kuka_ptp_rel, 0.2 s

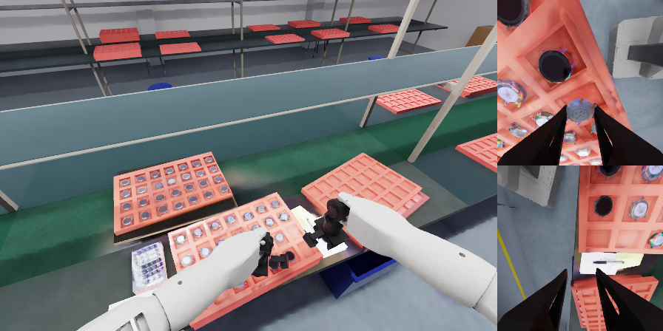R joints -39 -43 61 85 33 -10 78, 564 -229 199, 0 0 -100, 90 44 -1, 46. L joints 31 21 -63 -76 -42 42 72, 509 15 100, 1 0 -100, -100 8 -1, 42. Torso joints -55. Base. Camera 157 60 948, 74 -1 -68, -1 -100 1

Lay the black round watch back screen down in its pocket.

R: GRIP(45.3)
L: PTP_REL {A1 -0.72, A2 -0.53, A3 -0.08, A4 1.00, A5 0.00, A6 -0.57, A7 -0.22}
L: GRIP(32.3)
